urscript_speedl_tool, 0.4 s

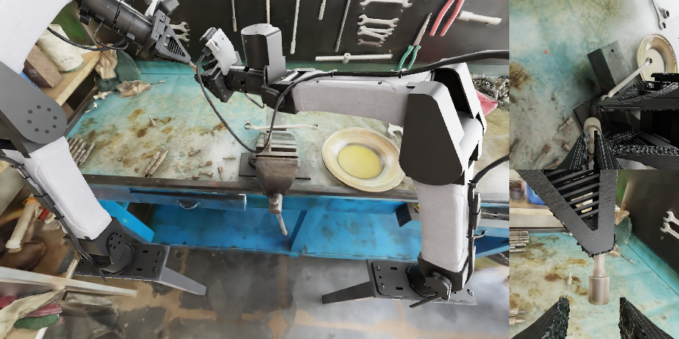R -137 298 492, -86 17 48, 46 -17 87, 35. L -174 264 506, 68 71 20, 70 -54 -46, 6. Camera 563, -2 83 56, 100 3 0

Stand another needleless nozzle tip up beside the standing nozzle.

speedl(in_tool([-0.033, 0.118, -0.164, -0.37, -0.10, -0.10]), a=5) # right
rq_move(156) # right
speedl(in_tool([-0.006, -0.254, 0.010, 0.75, 0.01, -0.21]), a=5) # left
rq_move(255) # left
